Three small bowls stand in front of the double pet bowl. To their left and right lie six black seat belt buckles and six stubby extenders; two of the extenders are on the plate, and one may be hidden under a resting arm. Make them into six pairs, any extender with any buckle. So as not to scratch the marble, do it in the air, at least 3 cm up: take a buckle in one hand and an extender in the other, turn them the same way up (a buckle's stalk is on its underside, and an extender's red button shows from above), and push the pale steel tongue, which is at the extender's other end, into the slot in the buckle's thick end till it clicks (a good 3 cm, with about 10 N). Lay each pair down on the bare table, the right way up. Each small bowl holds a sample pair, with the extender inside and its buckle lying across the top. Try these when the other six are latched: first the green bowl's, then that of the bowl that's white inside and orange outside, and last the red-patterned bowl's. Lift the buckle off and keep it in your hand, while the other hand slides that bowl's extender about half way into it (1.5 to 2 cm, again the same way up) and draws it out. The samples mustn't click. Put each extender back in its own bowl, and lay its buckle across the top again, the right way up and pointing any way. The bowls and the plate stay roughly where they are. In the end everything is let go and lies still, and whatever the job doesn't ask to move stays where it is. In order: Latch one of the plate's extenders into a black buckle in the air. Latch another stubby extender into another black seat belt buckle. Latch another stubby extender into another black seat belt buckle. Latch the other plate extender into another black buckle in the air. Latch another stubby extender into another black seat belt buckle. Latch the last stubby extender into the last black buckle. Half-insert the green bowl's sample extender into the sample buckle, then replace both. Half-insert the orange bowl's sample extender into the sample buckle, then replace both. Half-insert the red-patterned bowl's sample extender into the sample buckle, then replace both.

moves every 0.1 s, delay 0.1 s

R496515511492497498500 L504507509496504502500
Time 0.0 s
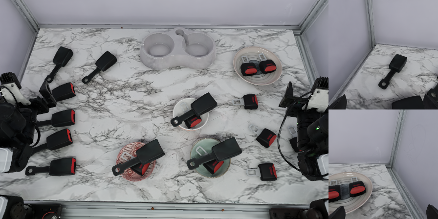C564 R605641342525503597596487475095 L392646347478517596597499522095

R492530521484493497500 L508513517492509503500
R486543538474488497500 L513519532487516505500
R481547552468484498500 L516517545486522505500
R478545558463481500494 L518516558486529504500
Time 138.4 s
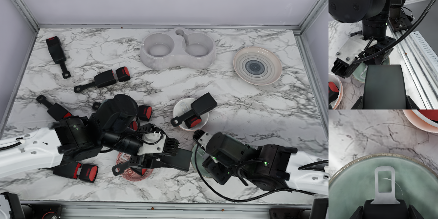C564 R532668292471591530571499570052 L504637287584552483476507403049

R503457497500498499490
R504447494499496500490
R497445488503486504490
R492448483505477507490
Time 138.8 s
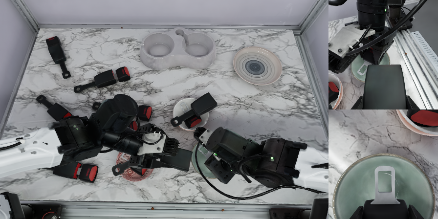C564 R533657291474592528569498572052 L504637287584552483476507403049

R491462474508464509490
R490471468510454511490
R489474469511456511490
R490479472511462511490
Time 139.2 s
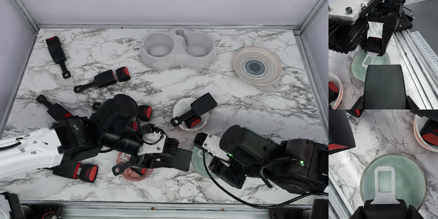C564 R533648285460589523542496591052 L504637287584552483476507403049

R488484484508476508490
R489490494504488506490
R490493499502495505490
R490494500501498505490
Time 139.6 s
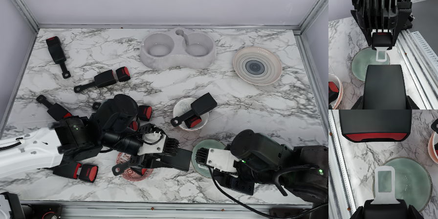C564 R532647282455587519526492596052 L504637287584552483476507403049

R490492500501498506490
R490491500501498506490
R490490500502498507490
R490490500502498507490
R491490500502499506490
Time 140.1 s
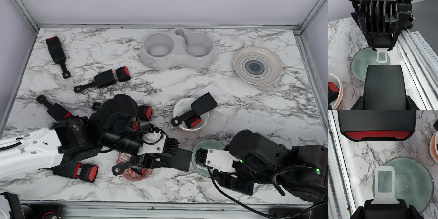C564 R532647282455587519526493596052 L504637287584552483476507403049

R493492500501499505490
R495493500501499504490
R497495499
R499497500
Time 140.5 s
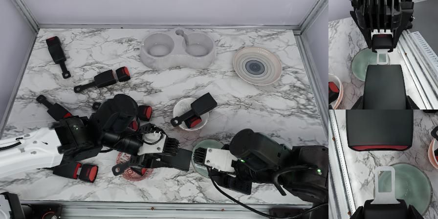C564 R529645282451585519525493597052 L504637287584552484476508403049

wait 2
R501502500
R501502500
R501502500
R501502500
R501502500
R501502500
R501502500
R501502500
R501502500
R501502500
R501502500
R501502500
R498500496498501501490 L501501495498500501490
R495498493497502502490 L503500490497501501490
R496499492498501501490 L502500492
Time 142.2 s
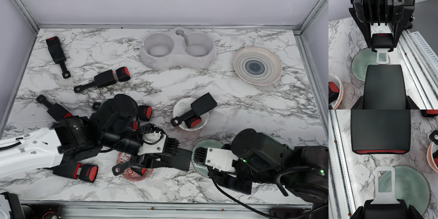C564 R529644282450584519525493597052 L504637287584552484476507403049

R497499494498500501490 L501500496498500500490
R498499497 L500501498
L499502498
L499502498
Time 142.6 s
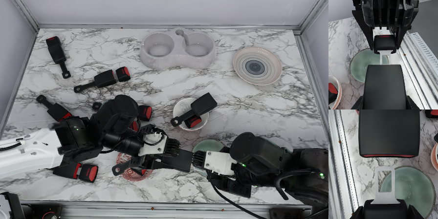C564 R528644280449584518524493597052 L504637286584552483476507403049

L499502498
L499502498
L499502498
L499502498
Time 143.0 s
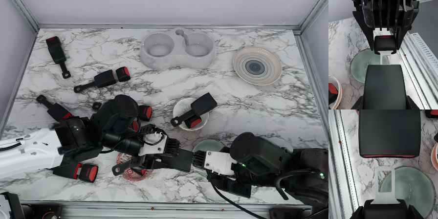C564 R528644280449584518524494597052 L505637286584552483476507403049

L499502498
L499502498
L499502498
L499503498
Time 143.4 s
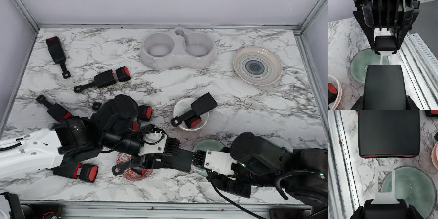C564 R528644280449584518525495597052 L505637286584552483477506403049

L499503498
L499503498
L499503498
L498503498
L498503498
L499502499
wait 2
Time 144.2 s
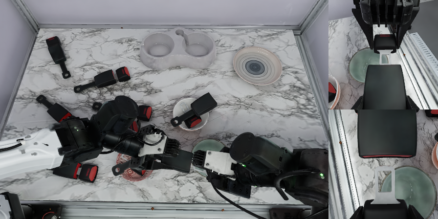C564 R528644280449584518525495597052 L504638286584552483477506403049

hold
R498499498499501501490 L501500497
R496498496498501502490 L502500494498501500490
R493497491497501503490 L503500489497501501490
R490496488497501504490 L504500485495501501490
R489495486497501504490 L504500484495501501490
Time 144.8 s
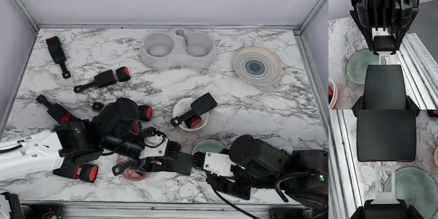C564 R527644277449584516524497597052 L505638283583552481475504403049

R489495487497501504490 L504500484495502501490
R492496491497501503490 L502500489497501501490
R495497495498501503490 L501500493
R496496498 L500500497
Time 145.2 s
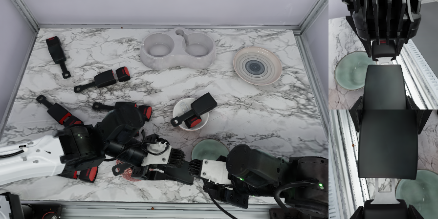C564 R525644273447584513524500597052 L506638279582552477473500404049

R496496499
R497497500
R497497500
R498497501
